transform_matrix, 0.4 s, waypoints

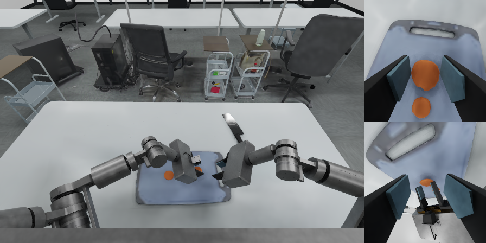R 400 -143 97, 20 49 -85, -93 37 0, 49. L 431 -65 54, 12 -60 -79, -98 -17 -1, 43. Base. Camera 71 0 728, 69 0 -73, 0 -100 0
right matrix: -0.316 -0.927 0.201 0.400 -0.786 0.375 0.492 -0.143 -0.531 -0.002 -0.847 0.097; gripper: 0.049
left matrix: 0.132 -0.985 0.115 0.431 -0.777 -0.175 -0.604 -0.065 0.615 -0.010 -0.788 0.054; gripper: 0.043
base: 0.000 0.000 0.000

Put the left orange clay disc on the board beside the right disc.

right matrix: -0.318 -0.927 0.201 0.401 -0.786 0.376 0.490 -0.143 -0.530 -0.002 -0.848 0.098; gripper: 0.048
left matrix: 0.136 -0.984 0.111 0.431 -0.774 -0.176 -0.608 -0.065 0.618 -0.003 -0.786 0.036; gripper: 0.041
base: 0.000 0.000 0.001
